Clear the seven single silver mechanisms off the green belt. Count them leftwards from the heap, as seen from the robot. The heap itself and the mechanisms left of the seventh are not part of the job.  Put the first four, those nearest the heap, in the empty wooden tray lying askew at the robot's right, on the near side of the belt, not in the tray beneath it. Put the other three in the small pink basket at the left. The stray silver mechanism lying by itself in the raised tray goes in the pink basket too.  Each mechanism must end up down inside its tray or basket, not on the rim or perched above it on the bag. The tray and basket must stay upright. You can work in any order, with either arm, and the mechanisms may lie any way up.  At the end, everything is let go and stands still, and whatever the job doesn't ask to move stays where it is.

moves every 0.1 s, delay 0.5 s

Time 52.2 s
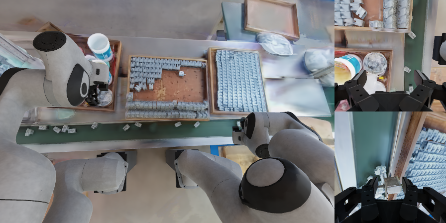C574 R637710280531585542482462591044e571574220 L443665307500600500504500400085e447581189

R545512464492503497490
R544510465492503497490
R544509465492504498490
R545508464492504498490
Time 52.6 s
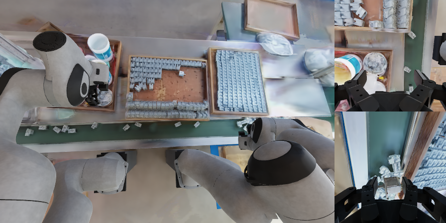C574 R648713272535585538483466593044e574574227 L443665307500600500504500400085e447581189

R544508464492504498490
R544507463492504498490
R544507461491505499490
R544507461491505499490
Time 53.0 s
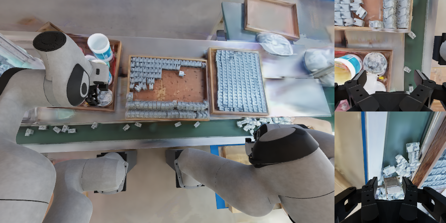C574 R659715263539586533482472594044e578574233 L443665307500600500504500400085e447581189

R544507460490505500490
R544507459490505500490
R543507459490505501490e526523547
R543508458489505501490e527526548
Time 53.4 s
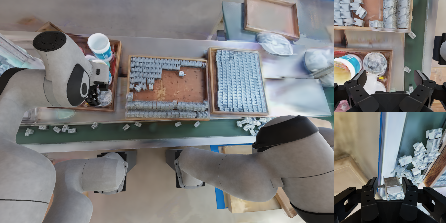C574 R670716253541587527483478596044e582576239 L443665307500600500504500400085e447581189

R543508457488505502490
R543508458488505502490
R542512458486504504490
R542515457485503505490
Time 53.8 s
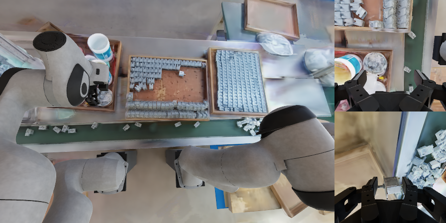C574 R680717243542589520486484598044e587579247 L443665307500600500504500400085e447581189

R536513464486502504490
R531517471490502502490
R527520477493502500490
R522523485495502499490
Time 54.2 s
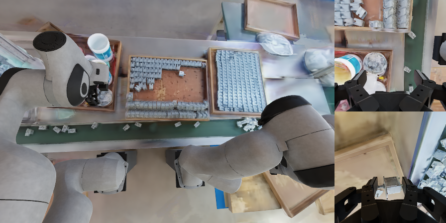C574 R689719232540591512489492599044e594584255 L443665307500600500504500400085e447581189

R519525490496502498490
R517524494497501498490
R516522496497500497490
R516518496497499497490
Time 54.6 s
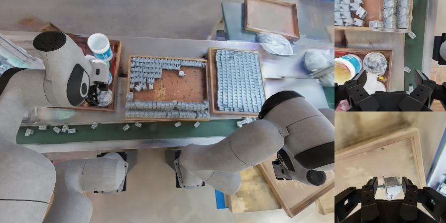C574 R696724223535594503490501599044e601592262 L443665307500600500504500400085e447581189

R516515495497499497490
R516512495497499497490e511523516
R517510495497500496490e510521515
R516507496497500496490
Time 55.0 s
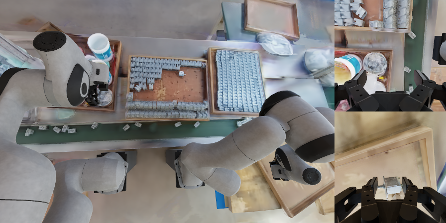C574 R697732221534594501492502600044e607598265 L443665307500600500504500400085e447581189

R516505496497500496490
R516503497498499496490
R516501497498499496490
R516499496498499496514
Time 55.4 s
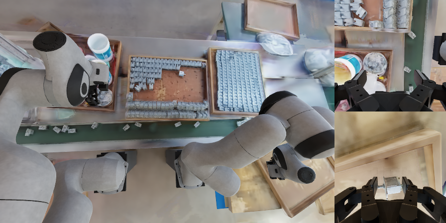C574 R697738221533594501491502600044e610602267 L443665307500600500504500400085e447581189

R515497496498500496514
R515496497498500497514
R515496497498500497508
R514496497498500497500
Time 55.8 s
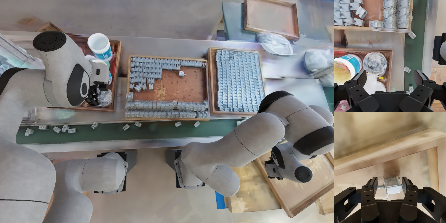C574 R697741221533594501492502600044e612605269 L443665307500600500504500400085e447581189

R512497497498500497500
R508498496498500498500
R504498496
R501498497
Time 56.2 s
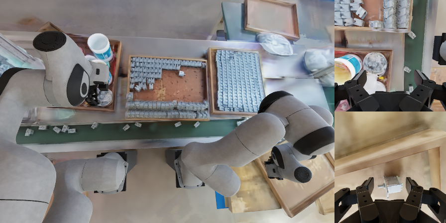C574 R698741221534594501491502600058e612606269 L443665307500600500504500400085e447581189

R500499500
R499499502
R498484502
R498469501
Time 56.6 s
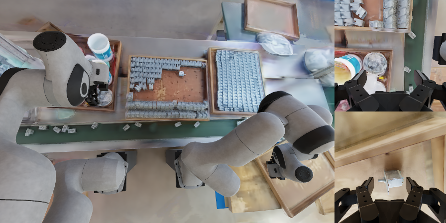C574 R701740220536593500492503600058e613607270 L443665307500600500504500400085e447581189

R497451501
R494438503
R490450506503501501500
R487468507504501501500
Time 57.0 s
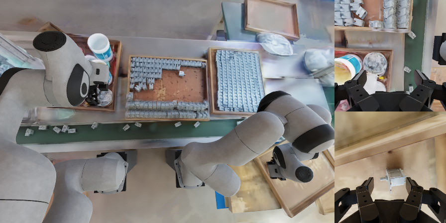C574 R702740220536593499491504600058e613607270 L443665307500600500504500400085e447581189

R484487506504501501500
R484498502503502502500
R486500501501502502500e494492494
R489500501
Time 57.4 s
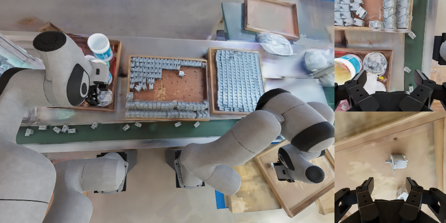C574 R705728219537593496490508599058e608603271 L443665307500600500504500400085e447581189

R492498502
R495497502
R498497501
R499498500
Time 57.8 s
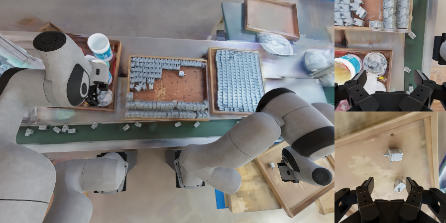C574 R703723220538593499490505599058e604597268 L443665307500600500504500400085e447581189

hold
hold
R501501499
R501501499
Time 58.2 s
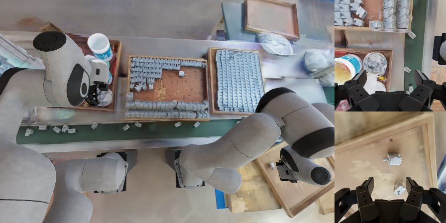C574 R701723220536593498491505599058e603596268 L443665307500600500504500400085e447581189

R501501499
R501501499
R501501499
R501501499
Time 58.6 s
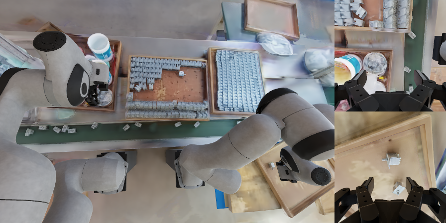C574 R701722220537593499492504600058e602595267 L443665307500600500504500400085e447581189

R501501499
R492498505503500505500
R483495511507501509500
R471495519512502513500
R462494526515503515500
R456495530516504515500
R453496531517504515500
R452497532517504515500
R452497532516504515500
R452496531516504514500
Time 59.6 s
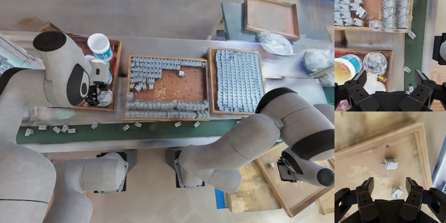C574 R697722222528596502492500600058e601593266 L443665307500600500504500400085e447581189

R453496532516505514500
R453496532516505515500e482484482
R453495532515505515500e484486482
R454495532514505515500
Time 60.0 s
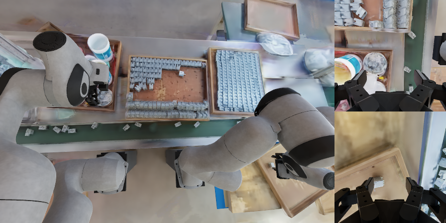C574 R685721229514598513498487599058e595588263 L443665307500600500504500400085e447581189

R455495532514504515500
R455496533514504516500
R455495533513504516500
R455495532512505517500
